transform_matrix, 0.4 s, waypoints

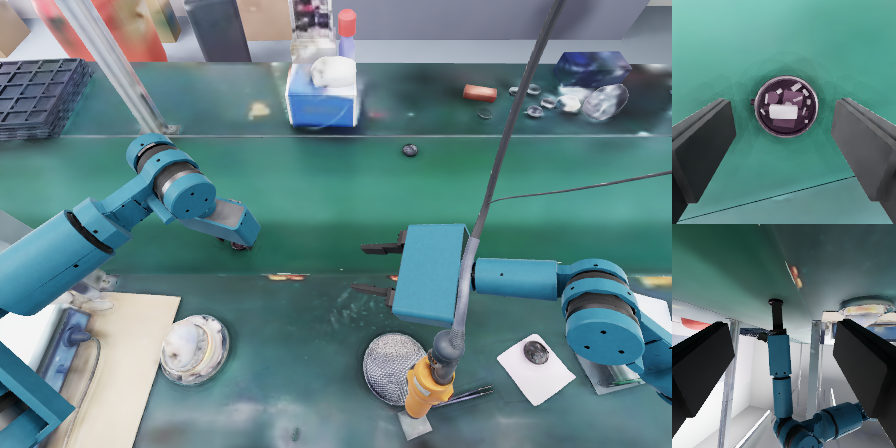R 534 -67 121, 26 83 -49, -96 25 -9, 61. L 638 193 27, 13 -4 -99, -30 -95 -1, 57. Camera 324 -31 617, 51 2 -86, 1 -100 -2
right matrix: -0.051 -0.963 0.265 0.534 -0.491 0.255 0.833 -0.067 -0.870 -0.088 -0.485 0.121; gripper: 0.061
left matrix: 0.943 -0.304 0.135 0.638 -0.302 -0.953 -0.037 0.193 0.140 -0.006 -0.990 0.027; gripper: 0.057

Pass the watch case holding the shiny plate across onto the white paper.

right matrix: -0.051 -0.962 0.269 0.536 -0.489 0.259 0.833 -0.069 -0.871 -0.089 -0.483 0.121
left matrix: 0.943 -0.304 0.135 0.642 -0.301 -0.953 -0.037 0.191 0.140 -0.006 -0.990 0.020; gripper: 0.058
